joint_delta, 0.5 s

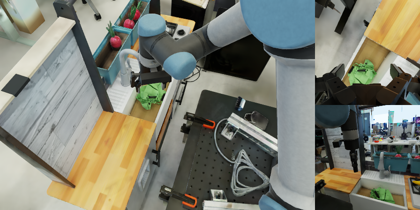R joints -213 -61 115 -145 -89 204, 532 -174 540, 3 1 -100, 84 55 3, 85. Camera 314 304 1227, 20 -51 -83, -93 -37 0

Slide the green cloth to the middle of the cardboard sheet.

R495467514511507470501
